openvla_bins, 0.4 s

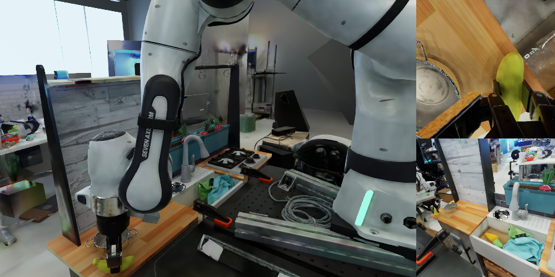R -234 317 627, -7 95 31, 33 31 -89, 24. Camera 509, 0 -96 -29

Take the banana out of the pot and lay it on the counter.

128 128 128 128 128 128 0
